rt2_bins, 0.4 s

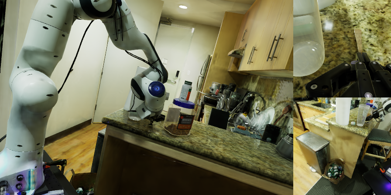R 617 7 20, 62 46 -64, 60 -80 0, 5. Camera -200 -668 344, 72 67 -19, 69 -69 22

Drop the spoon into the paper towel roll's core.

0 115 118 172 107 115 147 254
